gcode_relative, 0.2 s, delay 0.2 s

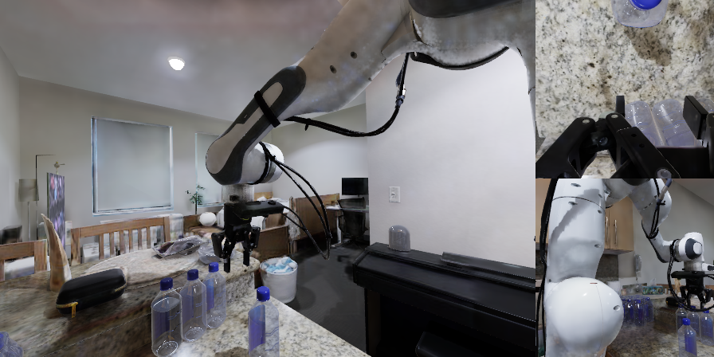R 553 7 209, 3 2 -100, 5 100 2, 56. Camera 109 326 435, 71 -70 1, -70 -71 -2

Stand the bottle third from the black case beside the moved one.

G91 G1 X22.9 Y0.6 Z0.5 A0.0 B-0.2 C0.1 S55.7
